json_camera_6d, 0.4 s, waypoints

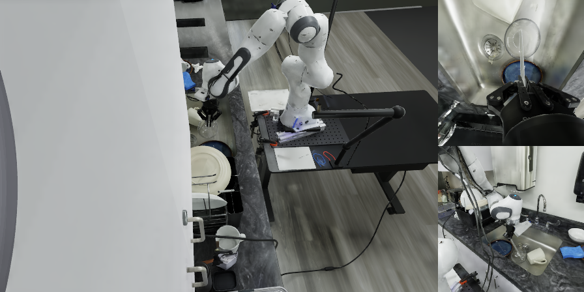R -55 -119 1445, -7 81 59, 100 1 10, 10. Camera 1069, 0 -63 -78
{"arm": {"position": [-0.055, -0.119, 1.445], "rotation": [-0.070, -0.592, 0.803, 0.995, 0.013, 0.097], "gripper": 0.010}}

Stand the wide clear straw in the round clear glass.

{"arm": {"position": [-0.055, -0.120, 1.444], "rotation": [-0.072, -0.589, 0.805, 0.995, 0.008, 0.095], "gripper": 0.035}}
